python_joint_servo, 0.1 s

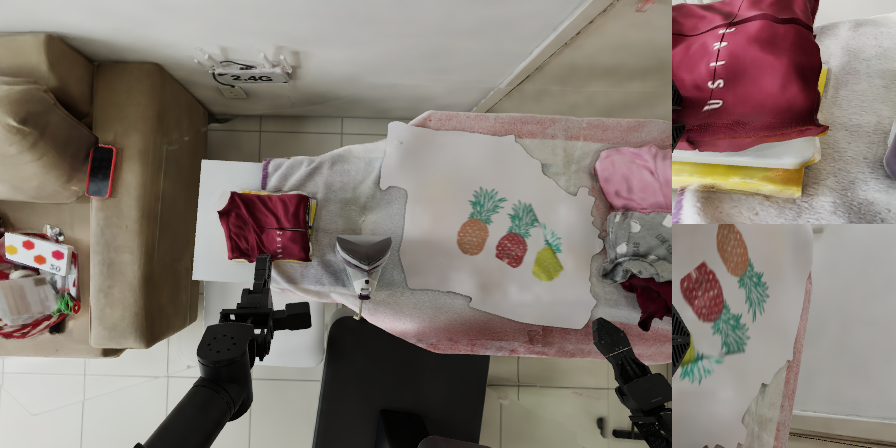R joints 65 -24 -38 -150 -35 19 27, 314 -275 153, 78 45 -43, 50 -87 -1, 0. L joints -9 131 -54 -139 34 18 12, 329 475 106, 61 13 -79, -77 -15 -62, 10. Camera 401 325 1089, 4 0 -100, 16 -99 0
right.servo_j([1.136, -0.421, -0.662, -2.616, -0.603, 0.332, 0.465])
right.gripper.move(0.000)
left.servo_j([-0.157, 2.293, -0.942, -2.420, 0.592, 0.310, 0.209])
left.gripper.move(0.010)

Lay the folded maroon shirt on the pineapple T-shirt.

left.servo_j([-0.175, 2.320, -0.944, -2.433, 0.602, 0.296, 0.198])
left.gripper.move(0.000)
